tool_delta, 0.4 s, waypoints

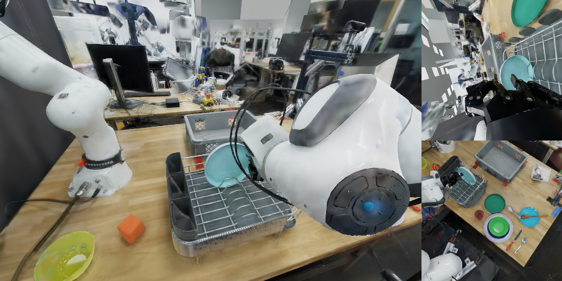R 122 278 399, -5 45 89, -11 89 -45, 44. Camera 528, 1 54 84, 100 -2 0

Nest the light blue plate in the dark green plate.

R471504501505475473501
